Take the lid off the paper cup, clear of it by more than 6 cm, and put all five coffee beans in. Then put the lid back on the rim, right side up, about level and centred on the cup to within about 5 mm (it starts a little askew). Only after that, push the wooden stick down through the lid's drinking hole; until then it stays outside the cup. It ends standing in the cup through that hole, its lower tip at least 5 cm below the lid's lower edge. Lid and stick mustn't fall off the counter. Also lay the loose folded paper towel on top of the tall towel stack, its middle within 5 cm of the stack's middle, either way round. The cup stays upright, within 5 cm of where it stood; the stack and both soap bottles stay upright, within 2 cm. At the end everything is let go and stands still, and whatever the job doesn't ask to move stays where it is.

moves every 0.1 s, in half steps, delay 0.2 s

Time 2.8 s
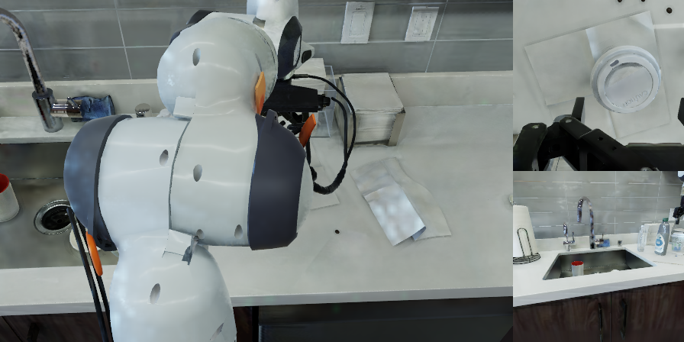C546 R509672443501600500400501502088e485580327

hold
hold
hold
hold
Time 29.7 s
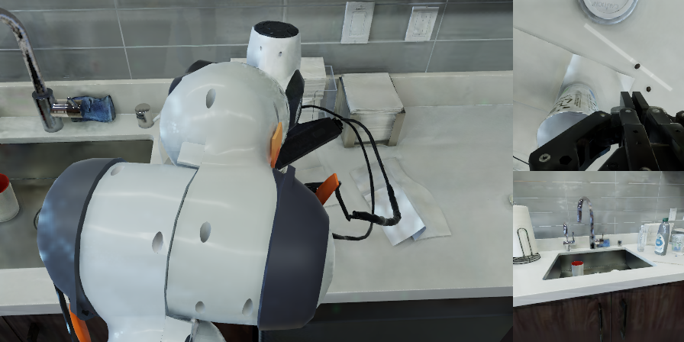C546 R506678424498600504417500444007e487577310

R499508620492554499492
R499532606492548499492
R501558570492532499492
R499572544493520500492
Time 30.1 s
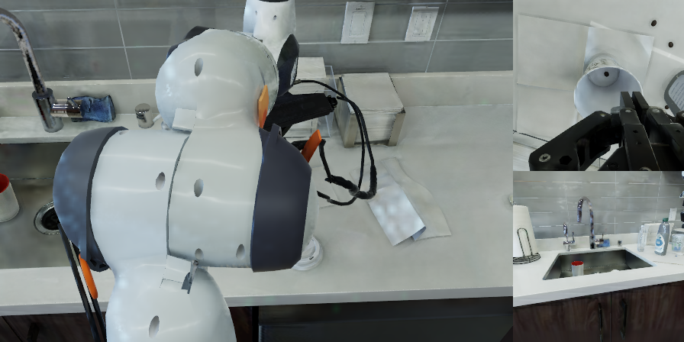C546 R506677440500600503406501466007e485579323

R500570524497512500492
R500562514499510498492
R500542507500508500492
R498528501500508500492
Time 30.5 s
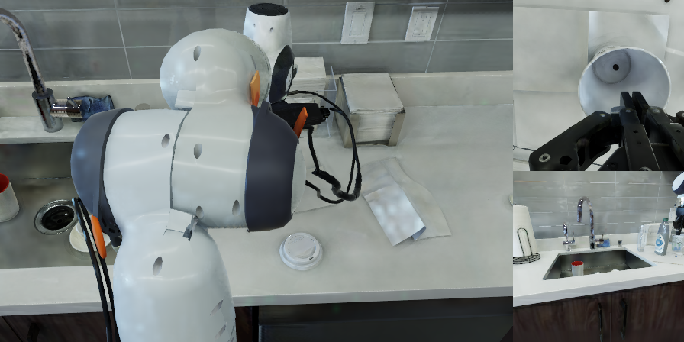C546 R506690446500600500404500471007e484583334

R498514497500508500492
R497508495500506500492
R495500493501506502514
R494496495501506502509
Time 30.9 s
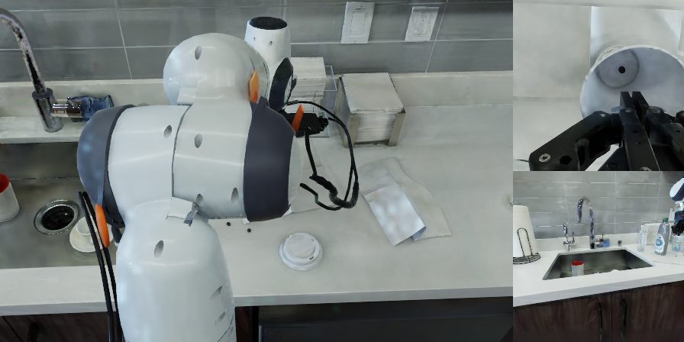C546 R506696447500600499404500472007e484585338

R495494493503506500509
R495492493
R495492493
R494490492
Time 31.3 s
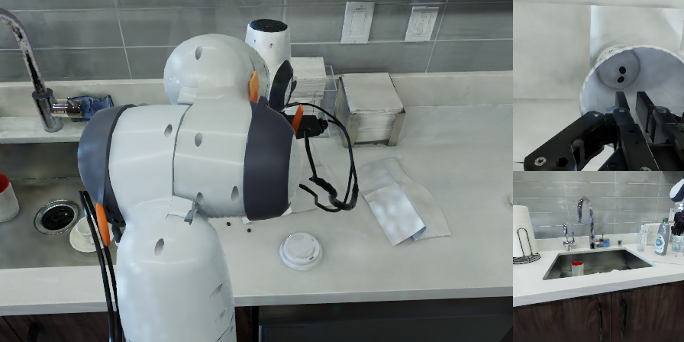C546 R506696447500600500404500472016e484585338

R494490492
R494490492
R497490492
R498492494
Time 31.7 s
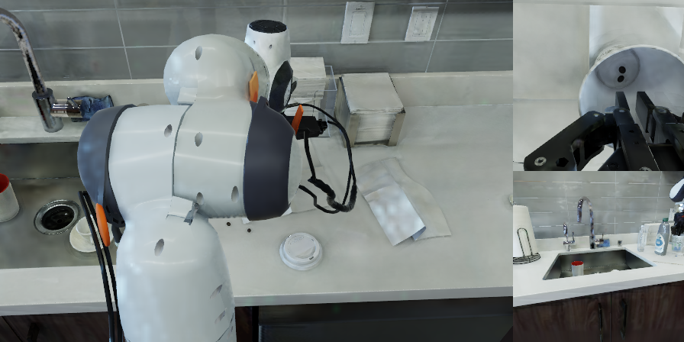C546 R506696447500600500403500474016e484585338

R499496496
hold
hold
hold
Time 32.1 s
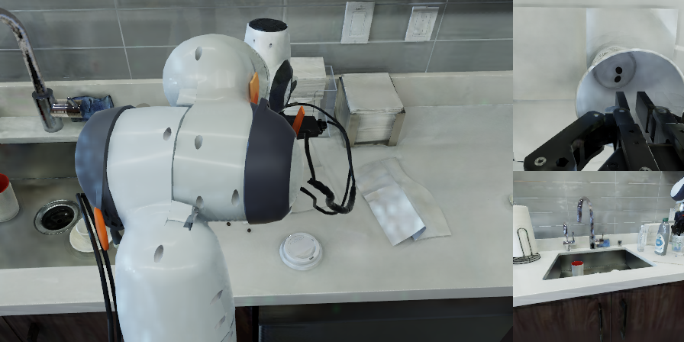C546 R506695446500600501403500475016e484584336

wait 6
R504502502
R504502502
R504484502
R504466502
R504428502
R502394499
R496386481497502500500
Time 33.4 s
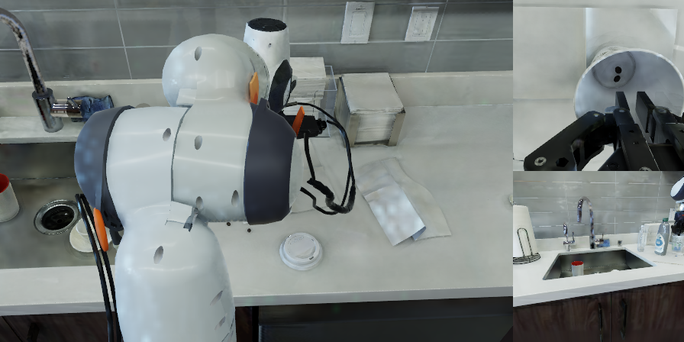C546 R506693446500600501403501474016e484584335

R492392461496504501500
R482434422496510501511
R474470389496516501511
R465510363496520501517
